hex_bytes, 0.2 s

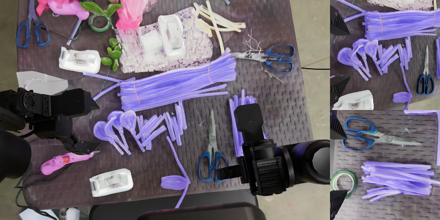R 191 1006 44, 0 100 1, 98 0 17, 93. L -163 970 143, 42 91 2, 5 0 -100, 78. Camera 1055, 0 98 18, 100 0 0

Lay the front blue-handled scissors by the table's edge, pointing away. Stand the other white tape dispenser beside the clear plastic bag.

82176781A7FE7E684421C7AE6977E27C7803878462
